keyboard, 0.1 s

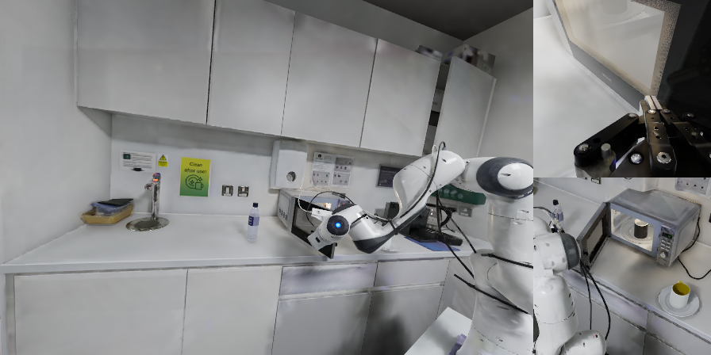R 323 365 835, 17 52 84, 98 3 -22, 0. Camera 469, 1 10 100, 99 -11 0

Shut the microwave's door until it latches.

> d13 w8
